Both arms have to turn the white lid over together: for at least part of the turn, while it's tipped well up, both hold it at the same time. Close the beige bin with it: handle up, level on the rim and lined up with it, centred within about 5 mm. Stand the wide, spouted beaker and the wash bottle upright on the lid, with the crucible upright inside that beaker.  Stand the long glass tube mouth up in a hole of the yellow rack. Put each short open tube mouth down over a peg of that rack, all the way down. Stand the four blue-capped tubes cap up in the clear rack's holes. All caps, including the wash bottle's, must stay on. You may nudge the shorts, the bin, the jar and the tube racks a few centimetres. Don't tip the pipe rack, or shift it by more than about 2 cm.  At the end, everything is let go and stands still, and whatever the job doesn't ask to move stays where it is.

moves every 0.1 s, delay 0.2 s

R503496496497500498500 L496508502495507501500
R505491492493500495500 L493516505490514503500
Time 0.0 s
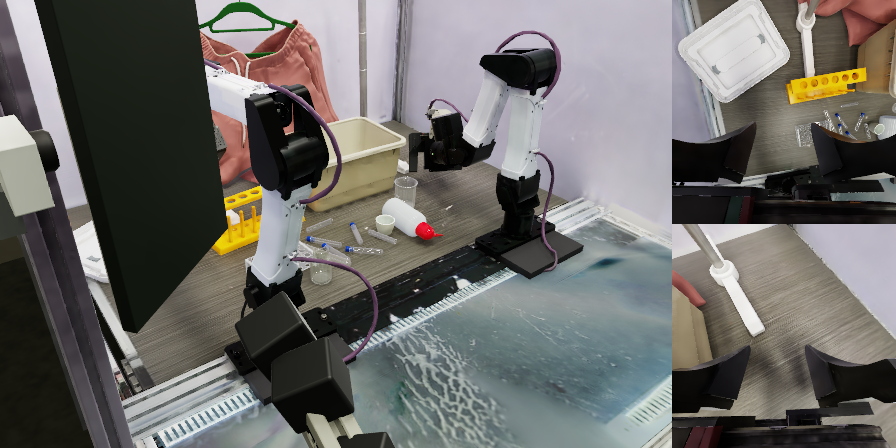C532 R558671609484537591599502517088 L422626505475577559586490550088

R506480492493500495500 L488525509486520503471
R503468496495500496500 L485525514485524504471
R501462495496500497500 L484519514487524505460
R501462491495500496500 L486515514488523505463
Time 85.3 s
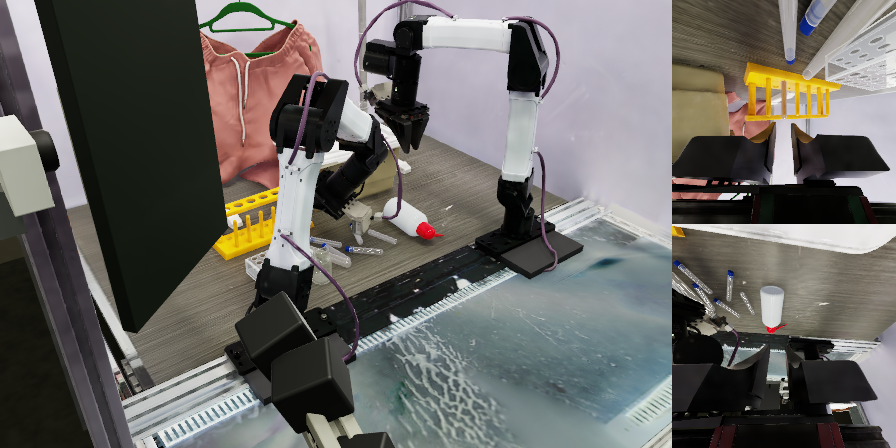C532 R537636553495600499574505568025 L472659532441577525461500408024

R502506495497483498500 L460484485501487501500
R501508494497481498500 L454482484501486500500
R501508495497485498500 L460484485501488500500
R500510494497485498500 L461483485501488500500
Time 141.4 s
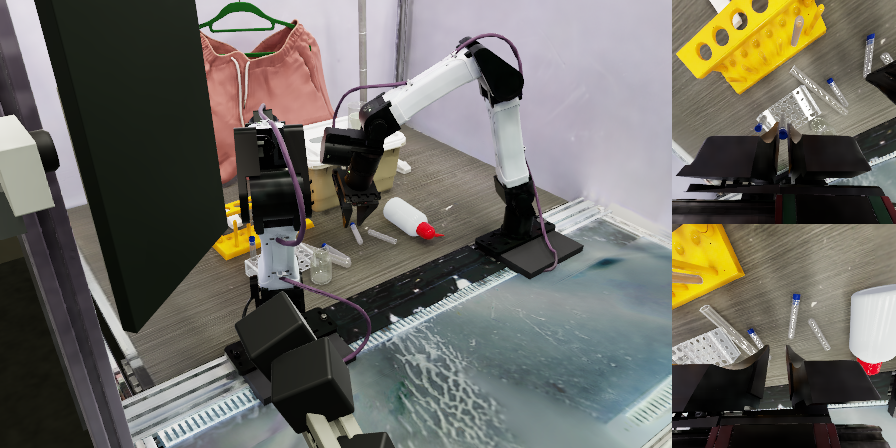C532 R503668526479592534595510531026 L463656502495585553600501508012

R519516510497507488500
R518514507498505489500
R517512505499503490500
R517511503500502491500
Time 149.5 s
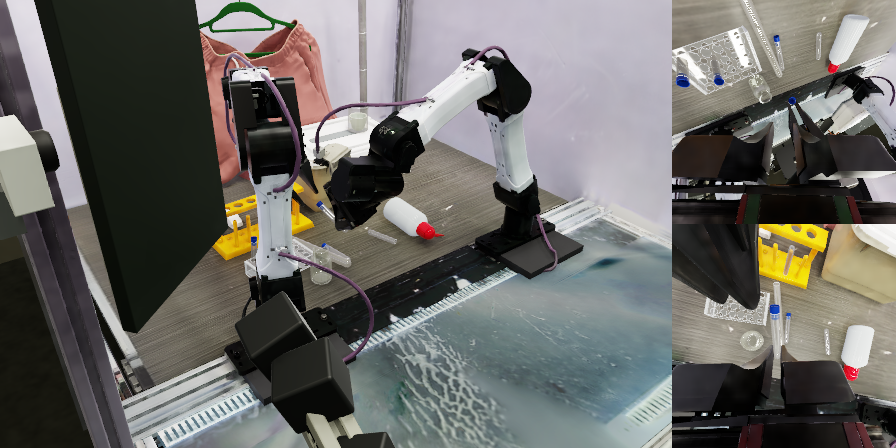C532 R496652499445561557562483577011 L481638500545588514573455551031

R495480487507493503490 L503493496493495493500
R496481488507493503490 L504493496493495494500
R496481488506493502490 L504493496493496494500
R497482491505495502490 L504494496494496495500
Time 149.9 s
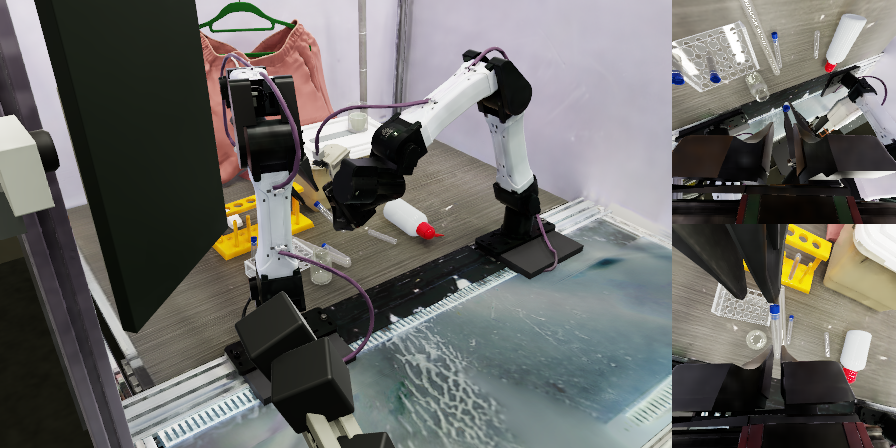C532 R495650497442558557558481579011 L481638500547587513571453553031

R498484494504496501490 L503495495495497495500
R498484495504497502490 L503495495495497496500
R498485495503497502490 L502495495495497496500
R499485495503498502490 L502496496496497497500
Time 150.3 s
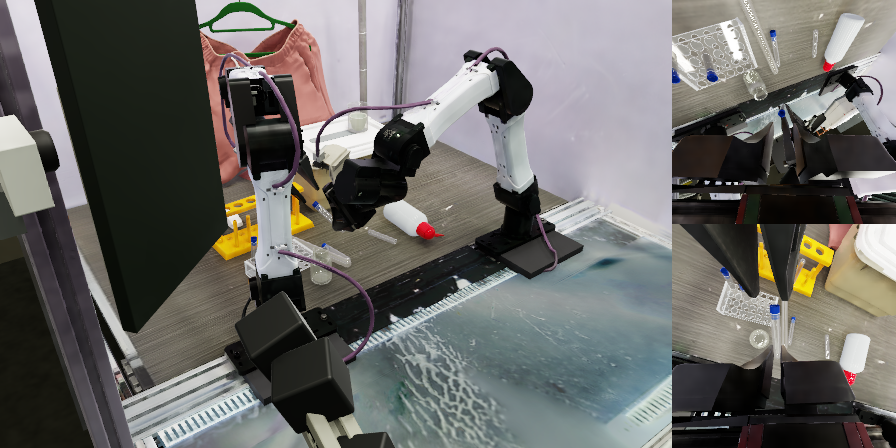C532 R495650495440556556556480580011 L482637501549586513569453555031

R499485496503498501490 L502497497497498498500
R500487496503498501490 L501498498
R501491499
R504497503502500498490
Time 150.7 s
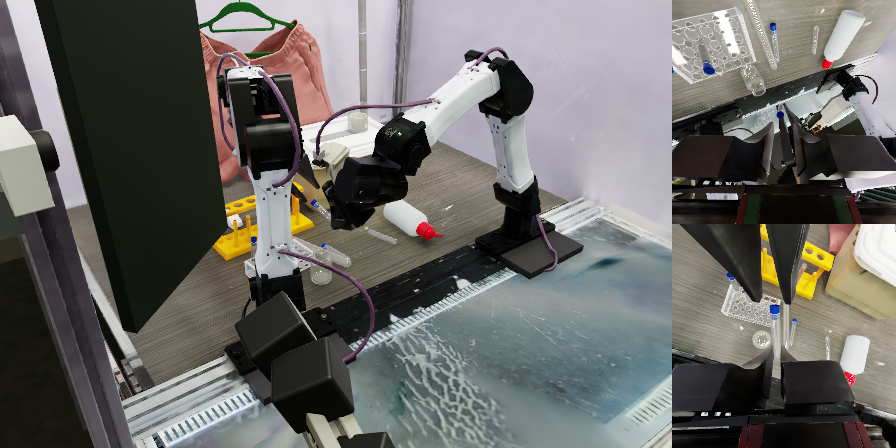C532 R494647494437555556555480581011 L482636499551585511567453558031

R504499503
R502499502
hold
hold
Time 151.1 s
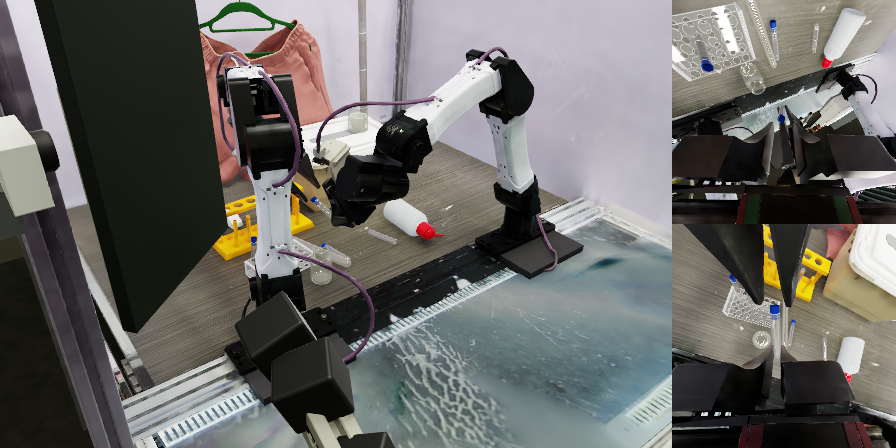C532 R494646494438554557554477581011 L482636499551585510566453558031

hold
hold
hold
L503505502501499500500
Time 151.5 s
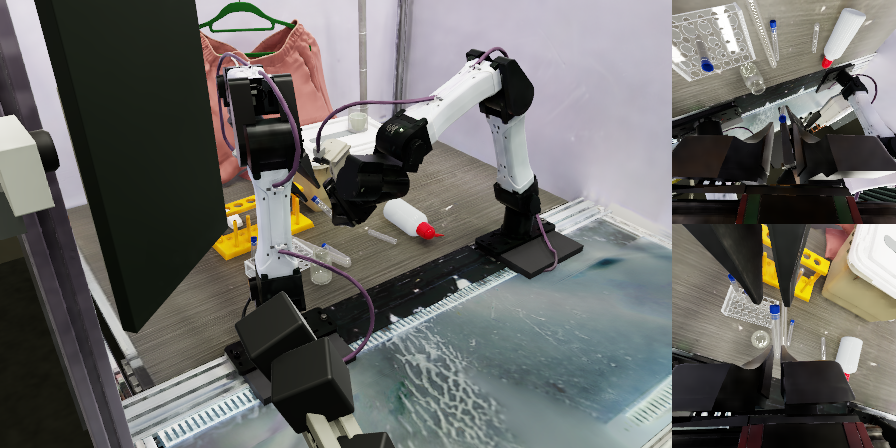C532 R495646494438554557554477581011 L482636499551585510566453559031

L507510504502499500500
L510513503
L512515499
L512513496
L511510495
L511507495
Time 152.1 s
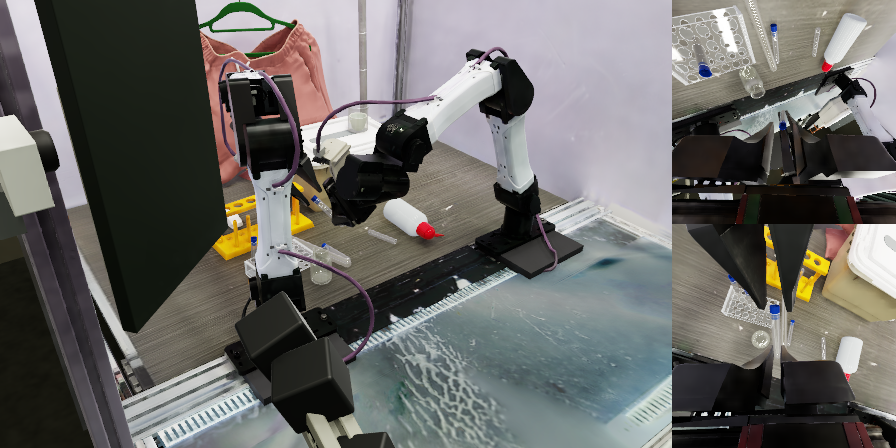C532 R495646494438554557554477581011 L484640500551585510565454560031

L511507494502501499500
L511507493
L509506493
L508504495
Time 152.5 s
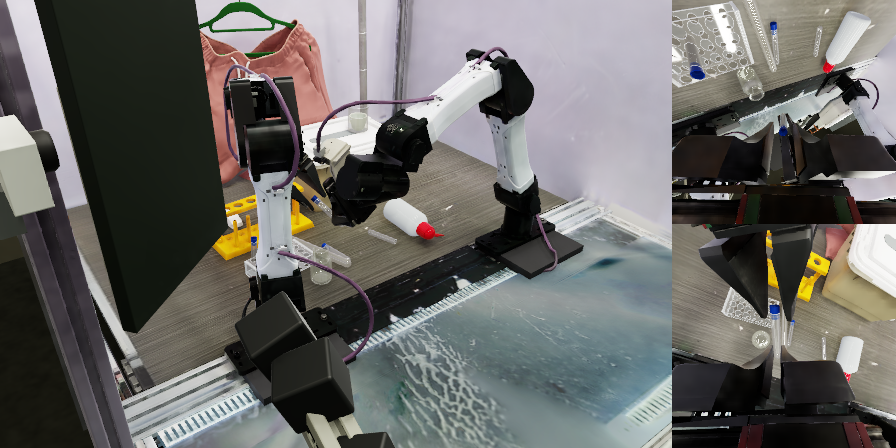C532 R495646494438554557554478581011 L485641499551585511565453560031

L506502496
L506502496
L505502495
L505502495
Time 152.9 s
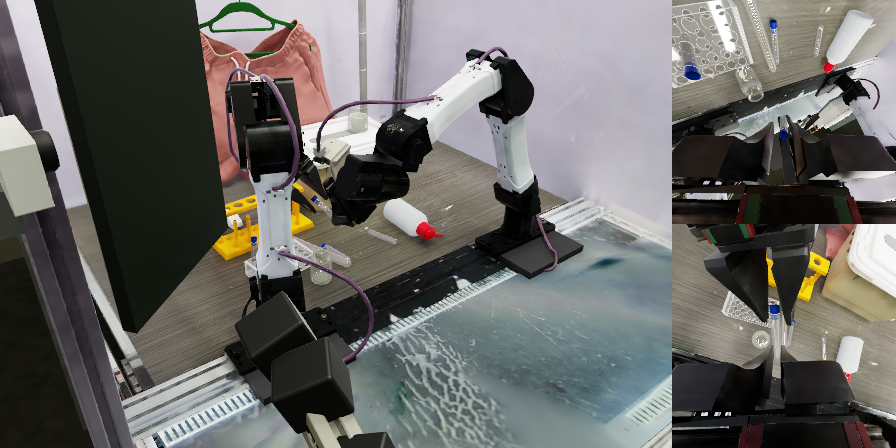C532 R495646494438554557554478581011 L486642499552585511564453560031

L504501495
L503500498
hold
L500501500500501500493
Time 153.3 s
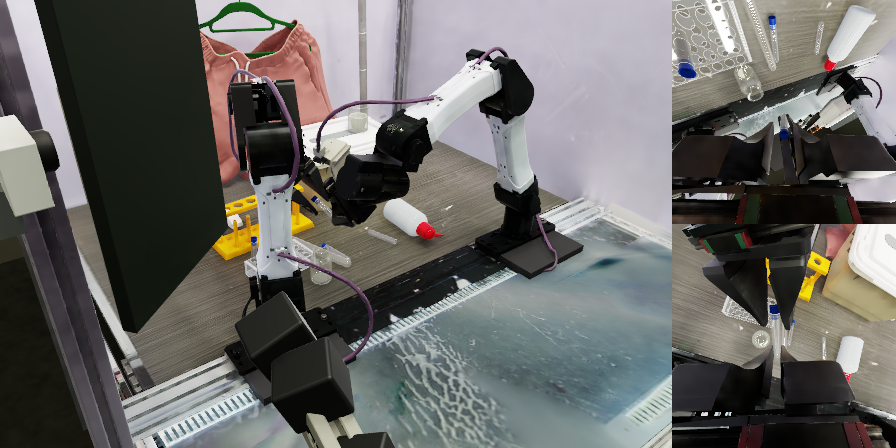C532 R495646494438554557554478581011 L487642498552585511565452559031

L500500500499501500493
L500500500499501500486
L500500500499500500486
L499500500499500500487
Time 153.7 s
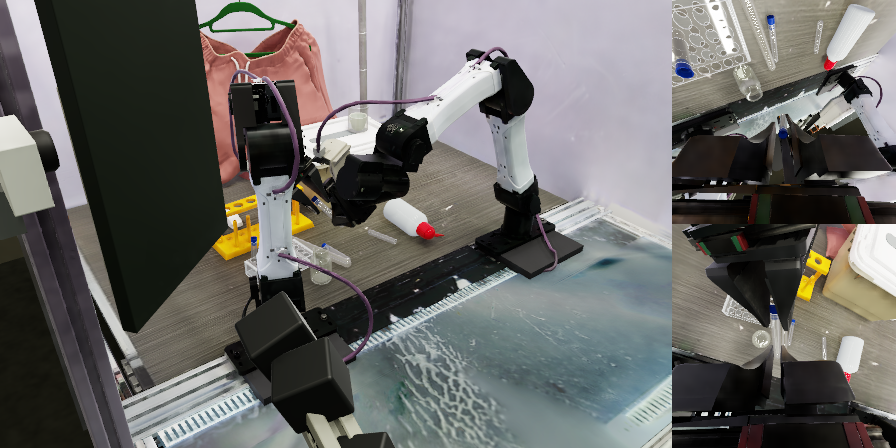C532 R495646494438554556554478581011 L488642498552585512565452559023

L499500500499500500490
L500500500500500500494
L500500501500500500495
L500500501500500500495
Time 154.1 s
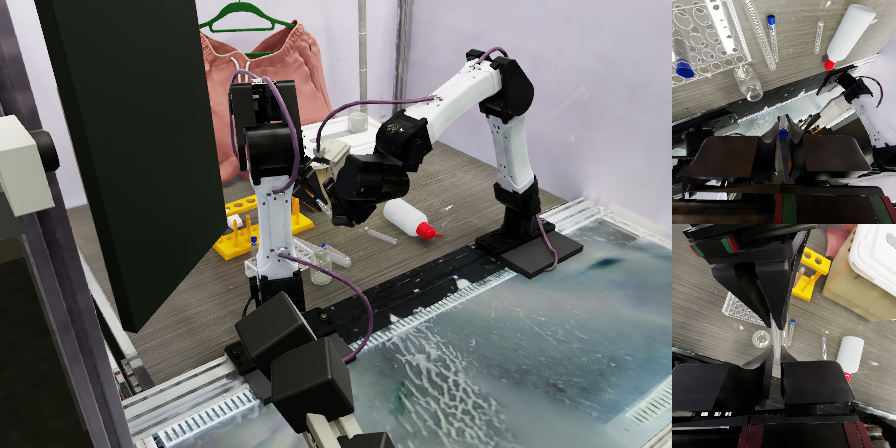C532 R495646494438554556554478581011 L488642498552585511565452559012

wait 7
R500500500501500501520
R500500501501500501520
R500500501501500501519
R501500503
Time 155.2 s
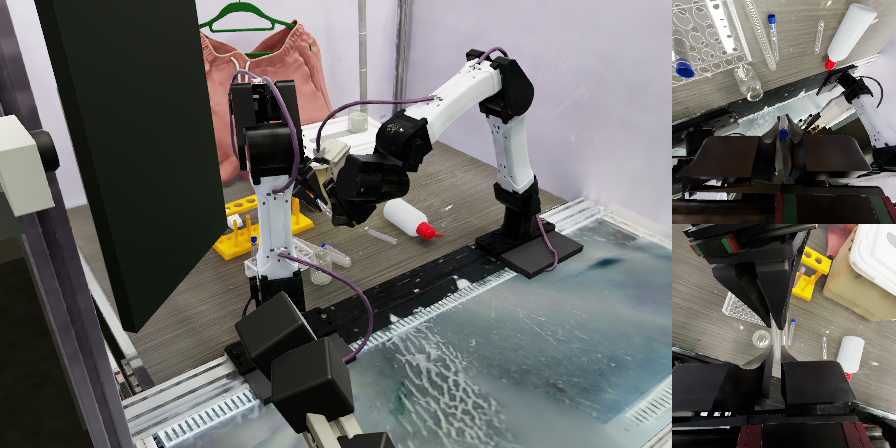C532 R494646494438554556554478581020 L488643498552585511565452559012

R502501503
R503501503
R503501503
R503501504
R503501503
R509495501502501498500
R515488498503501497500
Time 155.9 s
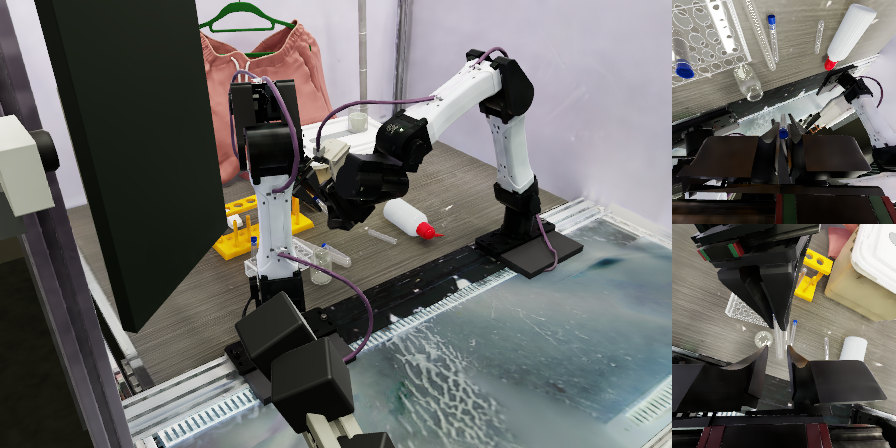C532 R494646493437554556555480581030 L488643498552585511565452559012

R516482492501501498500
R513475483499500501500
R517483489492500497500 L492502500505504507490
R523495500487501492500 L484504500509507513490
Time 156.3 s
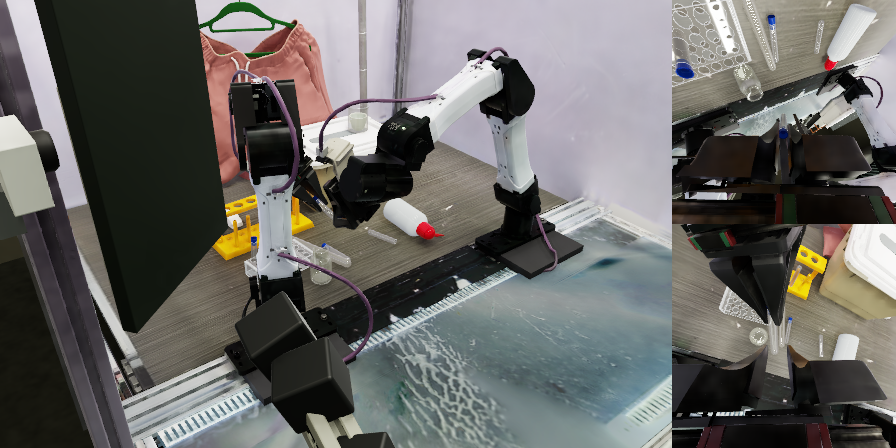C532 R497644493439554557554476581030 L488643498552585511565452559012

R527508514483501488495 L478505499513510519490
R528513521480501487495 L472504499517512524490
R526518528480502487500 L471504499518512525490
R521522526479501488500 L470507500518512526490
